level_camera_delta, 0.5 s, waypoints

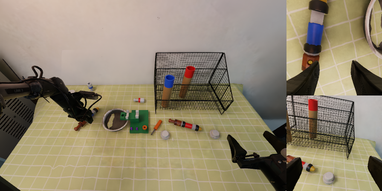R 317 367 162, 1 22 97, 99 -15 3, 100. L -283 492 312, 16 99 1, 94 -15 -31, 45. Camera 548, -2 73 69, 100 2 0

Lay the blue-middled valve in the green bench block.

R500500500 L458488502510526516501
